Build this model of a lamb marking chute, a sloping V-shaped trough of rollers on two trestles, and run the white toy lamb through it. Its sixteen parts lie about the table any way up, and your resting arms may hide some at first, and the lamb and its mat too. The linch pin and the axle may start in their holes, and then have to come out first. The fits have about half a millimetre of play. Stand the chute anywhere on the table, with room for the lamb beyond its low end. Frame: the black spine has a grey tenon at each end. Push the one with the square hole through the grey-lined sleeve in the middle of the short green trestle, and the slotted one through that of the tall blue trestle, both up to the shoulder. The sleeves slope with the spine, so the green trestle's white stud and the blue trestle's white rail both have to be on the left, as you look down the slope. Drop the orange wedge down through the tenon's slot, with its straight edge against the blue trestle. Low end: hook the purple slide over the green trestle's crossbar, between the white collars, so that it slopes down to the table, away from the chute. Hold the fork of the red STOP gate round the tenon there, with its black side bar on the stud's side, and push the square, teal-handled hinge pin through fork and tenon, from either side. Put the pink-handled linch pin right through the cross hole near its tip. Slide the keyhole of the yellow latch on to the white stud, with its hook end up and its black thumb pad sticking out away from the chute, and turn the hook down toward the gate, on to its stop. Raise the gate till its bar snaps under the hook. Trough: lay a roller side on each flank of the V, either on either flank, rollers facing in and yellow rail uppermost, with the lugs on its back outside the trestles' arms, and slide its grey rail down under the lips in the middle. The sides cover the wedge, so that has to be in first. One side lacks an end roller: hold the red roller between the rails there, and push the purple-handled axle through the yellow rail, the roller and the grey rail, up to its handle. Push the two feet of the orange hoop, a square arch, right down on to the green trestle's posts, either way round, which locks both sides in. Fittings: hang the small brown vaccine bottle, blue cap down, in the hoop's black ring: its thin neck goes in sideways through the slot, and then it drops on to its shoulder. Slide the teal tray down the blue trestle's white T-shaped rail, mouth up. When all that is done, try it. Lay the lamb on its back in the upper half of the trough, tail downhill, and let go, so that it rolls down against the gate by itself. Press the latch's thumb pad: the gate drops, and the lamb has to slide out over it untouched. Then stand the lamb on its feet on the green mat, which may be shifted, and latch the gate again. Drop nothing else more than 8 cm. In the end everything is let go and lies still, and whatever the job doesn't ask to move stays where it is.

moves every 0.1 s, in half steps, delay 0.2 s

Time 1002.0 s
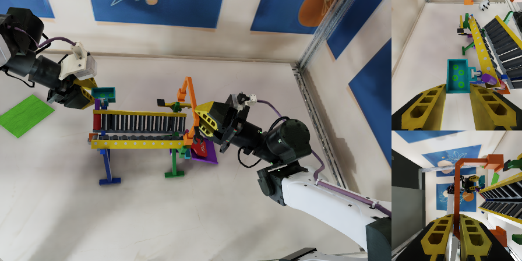C557 R513608331408484536482598496009 L455630356570570511515502401036

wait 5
L500502500498500500514
L500502500498500500511
L500502500498500500508
hold
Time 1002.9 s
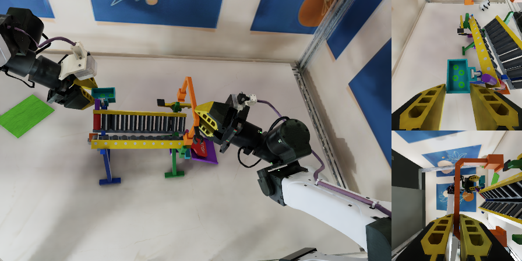C557 R513608331408484536482598496009 L455630356570570512515501401047

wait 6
L486488489496502501500
L469476477492502502500
L466452484499500504500
L464440495505498505500
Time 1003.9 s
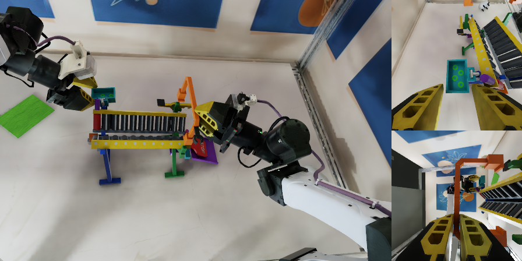C557 R513608331408484536482598496009 L455628355570571511515501401046

L473448499507498505500
L490450514513498506500
L501456528517494505500
L505462536517494505500
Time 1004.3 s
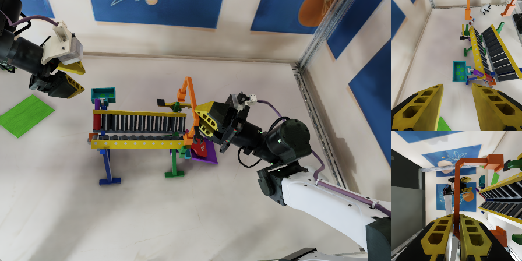C557 R513608331408484536482598496009 L450616355568571518517509402046

L520456529522488498500
L537446523527484493500
L542444516529484490500
L551424498536480485500
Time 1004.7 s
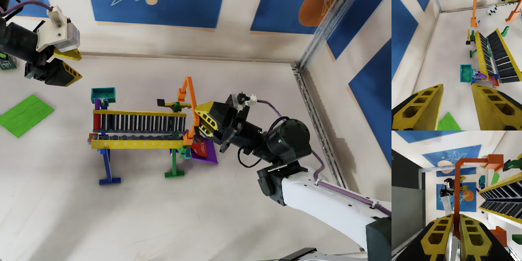C557 R513608331408484536482598496009 L452611358567570525522514403046

L554420485537476479500
L560428472532474476500
L560436472530476476500
L557450469526478477500
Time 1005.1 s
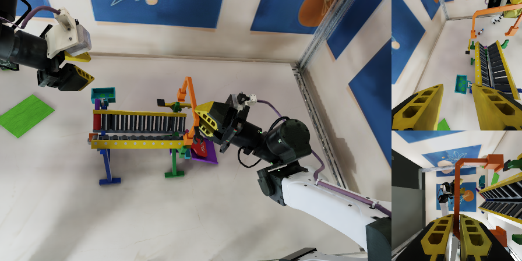C557 R513608331408484536482598496009 L460605351568563537532520407046

L552464463522478477500
L540468476519482480500
L536470475519482482500
L537474470517482484500
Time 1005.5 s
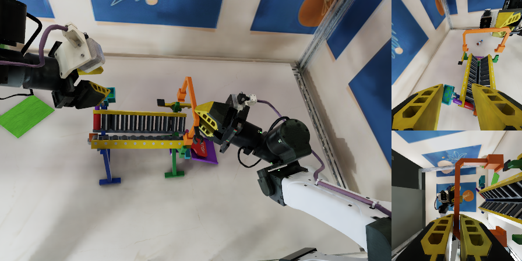C557 R513608331408484536482598496009 L469603341570556544541519411046

L528480476516486489500
L529466482521478482500
L529456490525468473500
L541462472526464466500
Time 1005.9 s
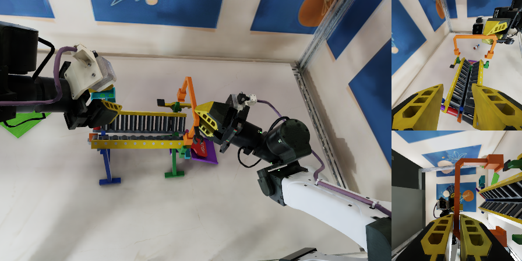C557 R513608331408484536482598496009 L475604334570552549547518413046

L550452464527462460500
L538444476529464460500
R500502498 L533452481527470460500
R500504498 L531464480525474463500
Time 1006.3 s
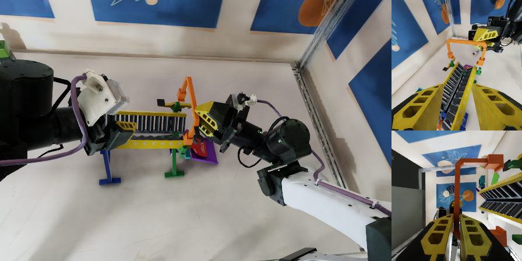C557 R513608331408484536482598496009 L485606323570541558558514420046

R500506498502498500492 L539476468521478463500
R500506498 L530466476522482467500
R499508496 L523474483520484466500
R499504494 L518488488520484466500
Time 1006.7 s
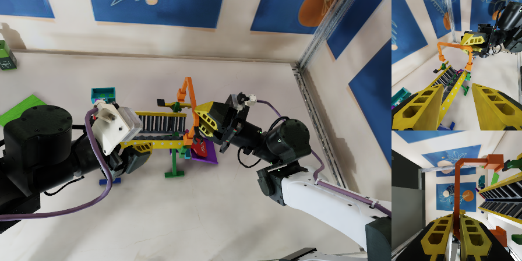C557 R513608331408485537482598495009 L491611315571536561562510422046

R498506492 L522510479516488466500
R498506492 L519498484517490470500
R498510492 L513490493517490470500
R500514492 L511486502519490470500
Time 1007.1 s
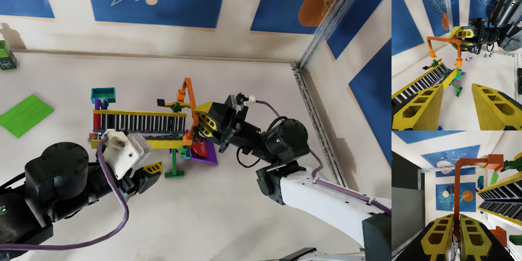C557 R513609332408485536482598496009 L495620309572532562564506423046

R500518492502498498492 L510498500515492473500
R500516490 L509492502514492477500
R500514490 L507482503514494479500
R500514490 L507476505514494479500
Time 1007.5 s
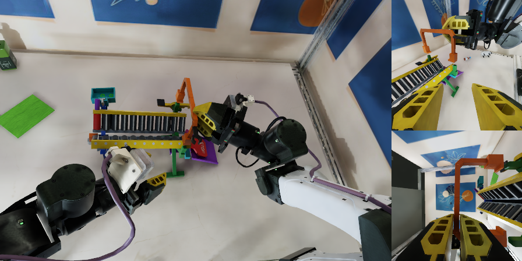C557 R512609332408485536482598496009 L497626308572529563565503424046

R500514490 L505484503512494479500
R500514490 L504490501511494482500
R502514489 L502486502511494482500
R500514490 L503480504513494481500
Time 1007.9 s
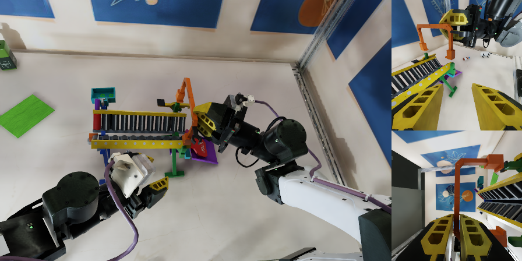C557 R512609332408485536482598496009 L498629307573527563565502424046

R500510492 L503480504513494483500
R501502494 L502482502511494484500
L500480502511494484500
L499474504511494484500
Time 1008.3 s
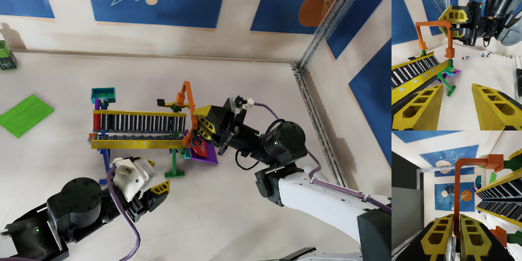C557 R513611331408486536483598496009 L499631306573526563565501424046

L497472507511494486500
L497470507511494486500
L497472507511494486500
L497472507511494486500
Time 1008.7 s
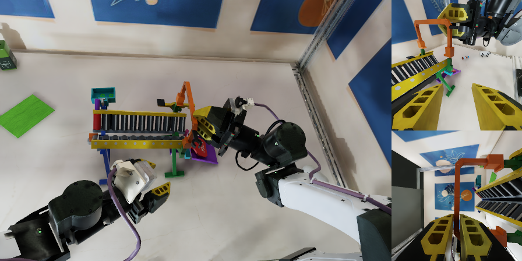C557 R513611331408485536483598496009 L499632306574525563565501424046

L499474504510496488500
L501472504510498488500
L503474504508498490500
L502482502505498493500
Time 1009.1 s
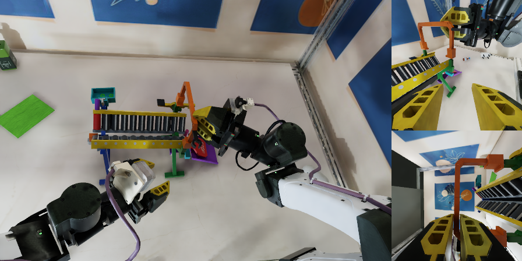C557 R513611331408485536483599496009 L499630306573521565567501425046

L500490500
hold
hold
hold
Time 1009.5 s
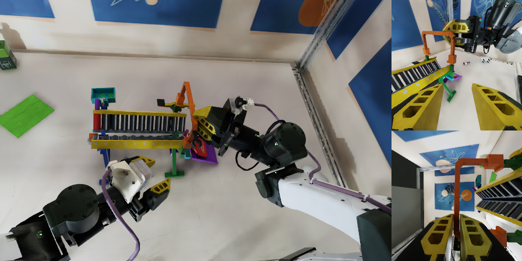C557 R513611331408485536483599496009 L499628307573517566567500426046

R500500500
R498500498502500502492
R498502498
R498506500
R496508503
R496512503
R496514503
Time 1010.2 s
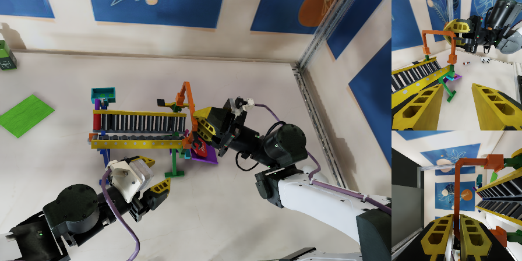C557 R513611330408484535482598498009 L499628307573517566567500426046

R496514503
R497516505
R497518505496500499492
R497516505
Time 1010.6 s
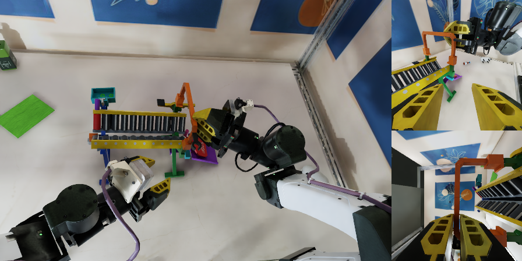C557 R512612330408484535482598498009 L499628307573517566567500426046

R497512505
R497512505
R497512505
R497512505
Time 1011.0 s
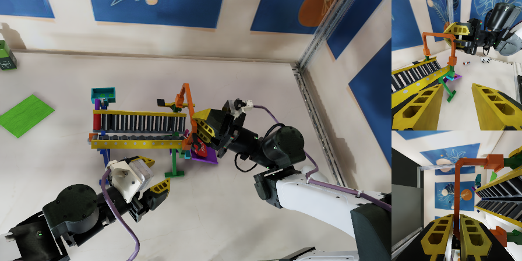C557 R512612330408484535482598498009 L499628307573517566567500426046

R497512505
R497512505
R499512504
R501508504
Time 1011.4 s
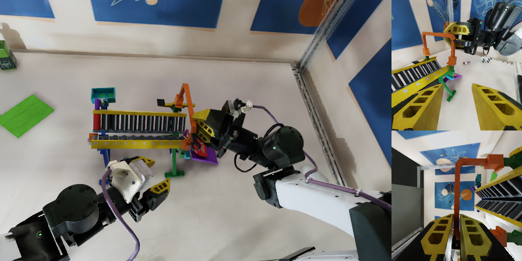C557 R512613330407484535482598498009 L499628307573517566567500426046

R501506504
R501506504
R501506504
R500506502
R500504502
hold
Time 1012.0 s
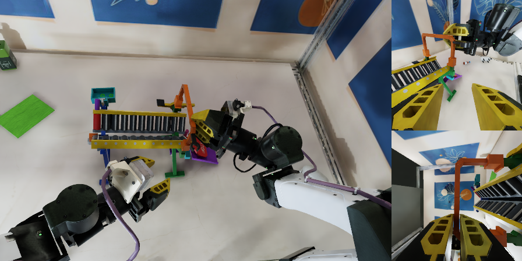C557 R512614330407485535483598497009 L499628307573517566567500426046

hold
R500502502
R500504502502502500492
R500508500
R498512500
R498512500
R498508500
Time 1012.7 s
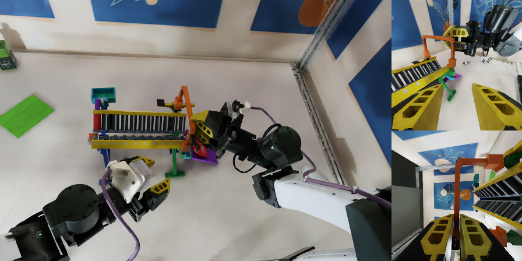C557 R512615330407486535483599496009 L499628307573517566567500426046

R500508500504502501492
R500508500502500502492
R500508500
R500506500
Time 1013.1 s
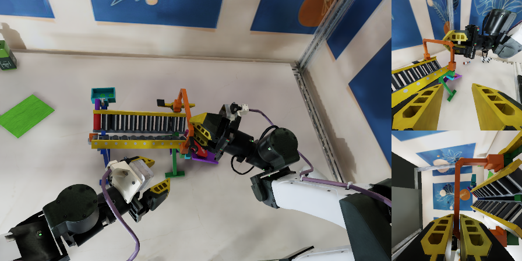C557 R511617330407486535483599496009 L499628307573517566567500426046

R500506500
R500506500
R500506500
R500504500
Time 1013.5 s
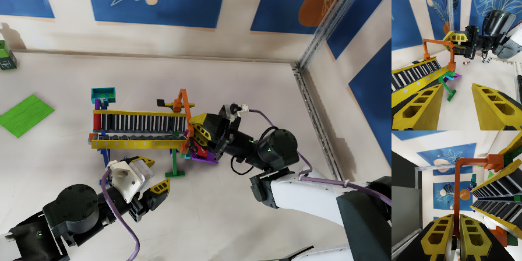C557 R511617330407486535483599496009 L499628307573517566567500426046

R500504500
R500504502
hold
hold
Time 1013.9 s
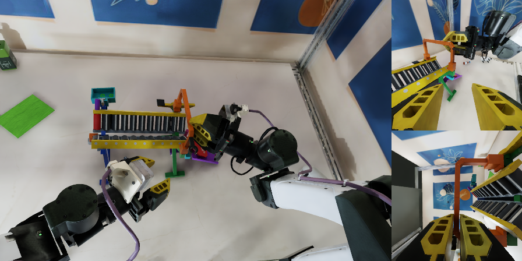C557 R511617330407485535483599497009 L499628307573517566567500426046

hold
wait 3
R500502500498502500517
R500504500498502500517
R500502500500502500514
